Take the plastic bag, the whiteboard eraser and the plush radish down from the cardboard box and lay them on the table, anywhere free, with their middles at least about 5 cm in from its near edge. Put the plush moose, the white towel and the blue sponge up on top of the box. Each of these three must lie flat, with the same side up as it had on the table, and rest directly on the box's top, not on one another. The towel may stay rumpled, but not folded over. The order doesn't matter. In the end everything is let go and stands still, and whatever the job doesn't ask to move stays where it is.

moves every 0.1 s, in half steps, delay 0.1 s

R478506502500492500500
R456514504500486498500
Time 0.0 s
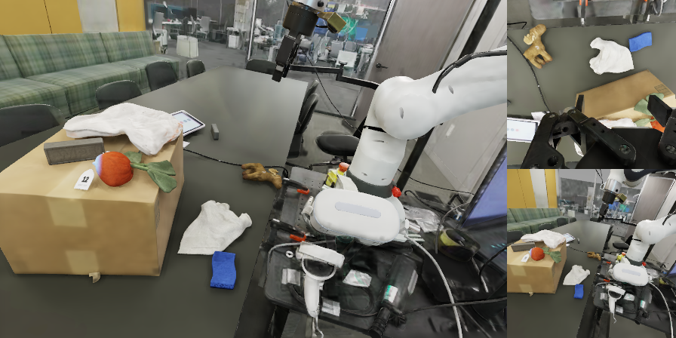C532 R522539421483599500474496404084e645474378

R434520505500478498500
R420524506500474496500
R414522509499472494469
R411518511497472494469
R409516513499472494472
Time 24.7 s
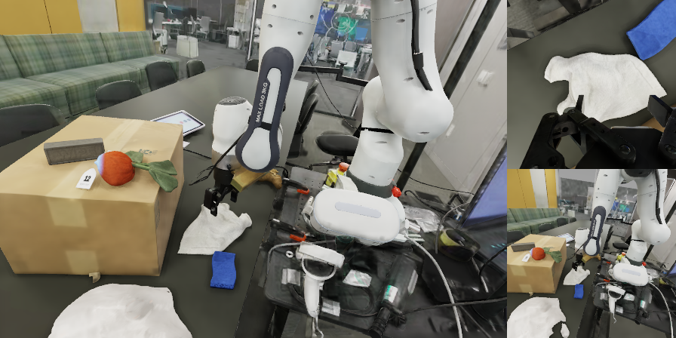C532 R497638401503600501442502419084e539472393

R503526528499490506500
R501528526499490506500
R498522520499490506500
R496522517499490506500
R495520513499490506500
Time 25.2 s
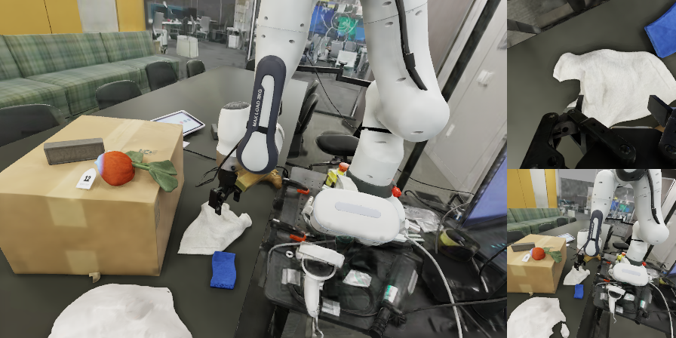C532 R499642406503600501443502418084e536475397

R495520511499490506500
R495518509498490504500
R495518509498490504500
R495518509499490506500
R495516507499492506500
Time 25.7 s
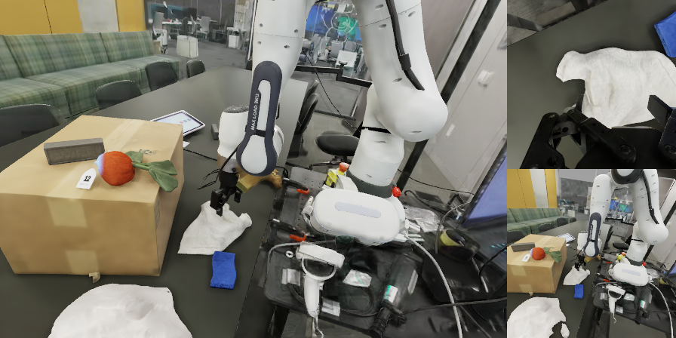C532 R500645409503600501444502418084e533477400

R494512505499492506500
R492506501499492506500
R490502497499492506500
R489500495499492506500
R491500495499492506500
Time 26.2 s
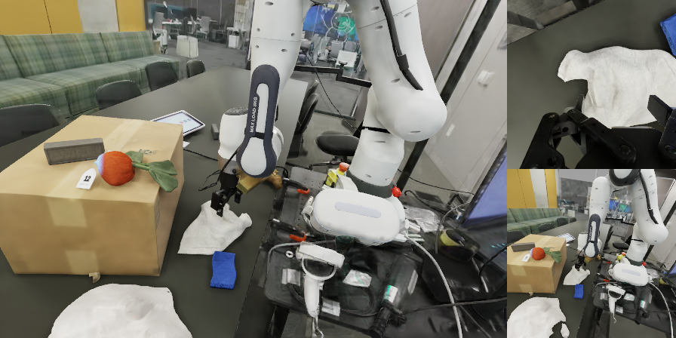C532 R500646410503600501444502417084e532479401

R496500496498492504500
R500502500
hold
hold
hold
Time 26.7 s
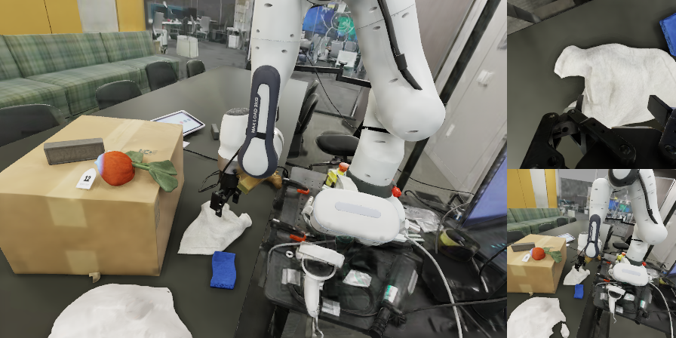C532 R499647410500600500447500415084e532479402

hold
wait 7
R500518500
R500540500
R500562500
R498580500
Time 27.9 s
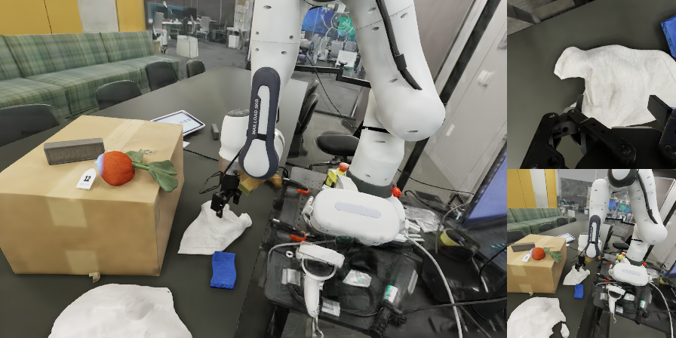C532 R500649409500600500447500415084e530482403

R494590501
R490592501
R488574501
R488566501
R486556501
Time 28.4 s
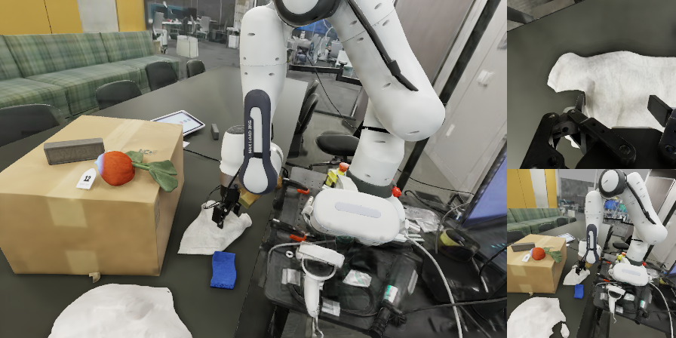C532 R501661409501600500447501415084e523492404

R486550501
R488544501
R490540501
R492538501
R494540501
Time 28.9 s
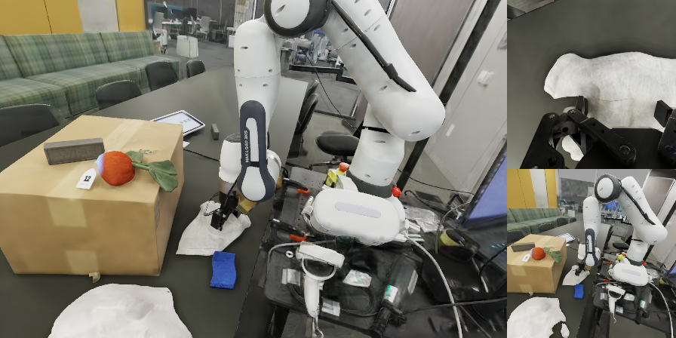C532 R500665409500600501447501415084e520497404

R494544501
R496546500
R496544500
R498542500
R498540500498500498460
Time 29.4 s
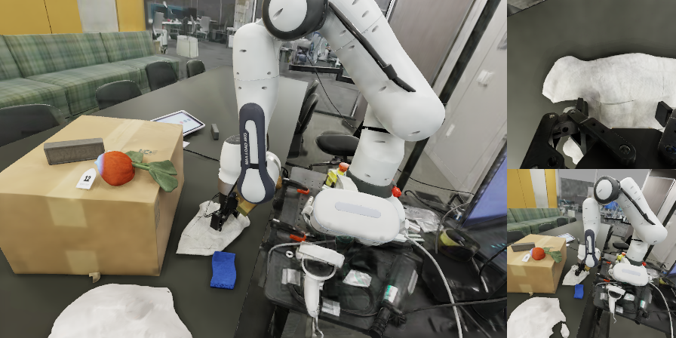C532 R500666409499600501447500415084e519498404

R498540500498500498460
R500540500498500498460
R507542505500500496460e483540510
R511548507499500494460
R511548509499502494460
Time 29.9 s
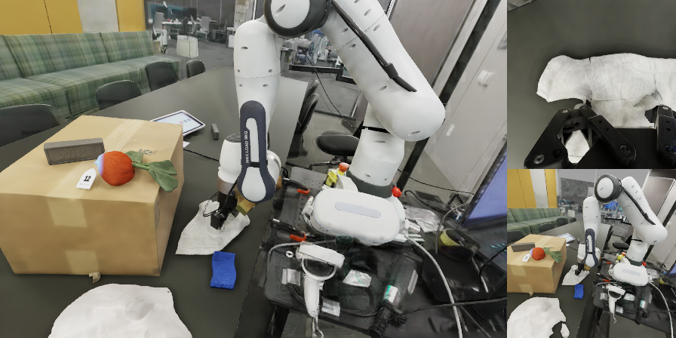C532 R498665408497600500448499415063e520497404

R511548509499502494460
R511548509499502494460
R511548509499502494490
R511548511499502494490
R511548511499502494490
R511548511499502494490
R511548511499502494490
R511548511499502494490
R511548511499502494490
R511548511499502494490
R511548511499502494490
R511548511499502494490
R511548511499502494490
R511548511499502494490
R511516511499502494490
R511484511499502494490
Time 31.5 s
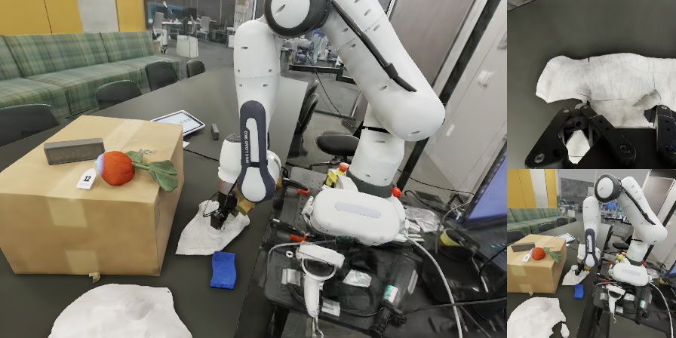C532 R498665408497600500448499415062e520496404

R511438511499502494490
R513390511499502494490
R511354509499496494490
R513328509499492494490
R513324513499476494490
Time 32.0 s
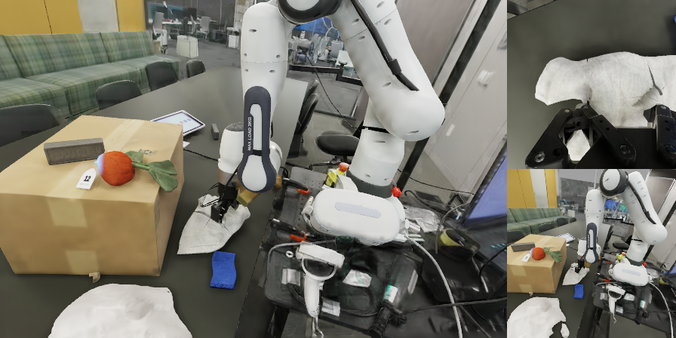C532 R497652409498600500450499414061e529485403

R516330517500462496490
R515340525502452496490
R513348531502448496490
R508354541502448496490
R503358546500446496490
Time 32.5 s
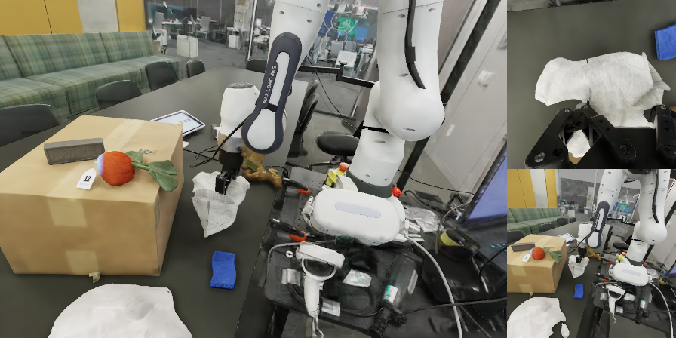C532 R496625413499600500475500403061e551464401

R497360549500446498490
R493364547500444498490
R484366544500444498490
R474368545500444498490
R464370544498444498490
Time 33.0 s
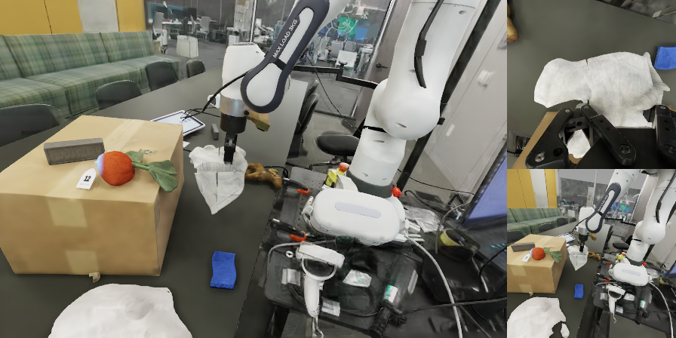C532 R494605421499600501506501400060e570456399

R458372546498446498490
R450376545498446498490
R442378544498446498490
R436386539498446496490
R429392535498446496490
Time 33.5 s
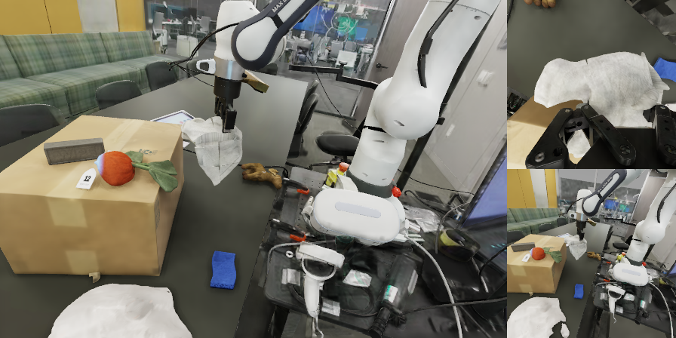C532 R486584429499600501540502408060e581453397

R425402530498448496490
R420410524498450496490
R415422519498454496490
R411434513497456494490
R406446505495458494490
